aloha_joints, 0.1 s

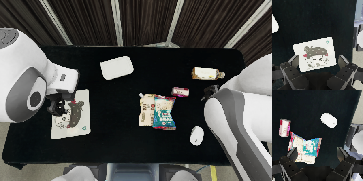R joints 0 -41 -6 -158 -2 114 31, 309 -279 280, -4 5 -100, -98 -18 3, 85. L joints 0 -40 0 -154 0 112 46, 321 252 302, -4 1 -100, -100 2 4, 85. Camera 159 -7 853, 36 1 -93, 5 -100 1
[-0.001, -0.703, -0.001, -2.690, 0.007, 1.947, 0.803, 1.00, -0.004, -0.721, -0.111, -2.759, -0.033, 1.995, 0.536, 1.00]

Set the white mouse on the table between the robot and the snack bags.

[-0.001, -0.703, -0.001, -2.690, 0.007, 1.947, 0.803, 1.00, 0.019, -0.696, -0.216, -2.857, -0.095, 2.087, 0.273, 1.00]
